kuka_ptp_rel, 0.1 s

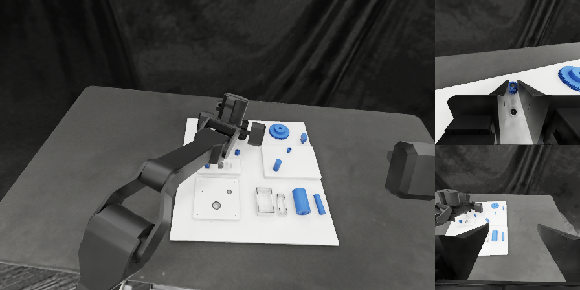R joints -1 70 74 -44 -1 0, 353 -251 285, 77 1 -64, 0 -100 0, 86. L joints -23 149 116 -1 -10 -6, 640 9 34, 82 -16 -54, -20 -98 -1, 12. Camera 143 35 547, 62 3 -78, 8 -100 2

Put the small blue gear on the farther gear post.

R: GRIP(86.0)
L: PTP_REL {A1 0.00, A2 0.01, A3 -0.11, A4 0.13, A5 0.01, A6 0.01}
L: GRIP(7.1)
